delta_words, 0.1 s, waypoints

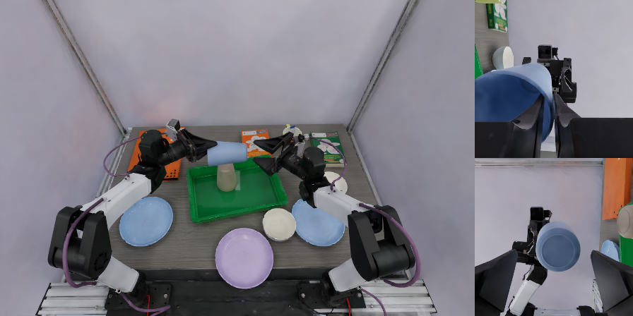R 59 615 517, -73 -1 68, 0 100 1, 86. L -91 583 521, 82 6 57, 7 -100 0, 7. Camera 882, -1 78 62, 100 2 0

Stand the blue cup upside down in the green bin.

R left 1 down 4 tipnear 1 open 1 L up 5 away 1 tipaway 1 close 7
